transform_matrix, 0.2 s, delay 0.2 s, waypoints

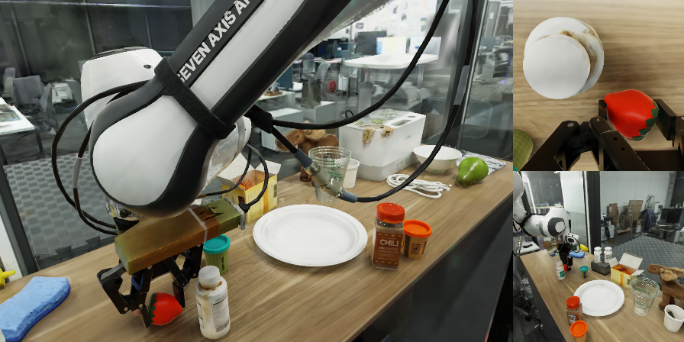R 646 256 23, 0 0 -100, 15 99 0, 45. Camera 289 432 376, 63 -68 -37, -74 -67 -4
matrix: -0.989 0.150 0.004 0.646 0.150 0.989 0.004 0.256 -0.003 0.005 -1.000 0.023; gripper: 0.045

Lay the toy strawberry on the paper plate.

matrix: -0.989 0.148 -0.003 0.640 0.148 0.989 0.005 0.215 0.004 0.004 -1.000 0.091; gripper: 0.003
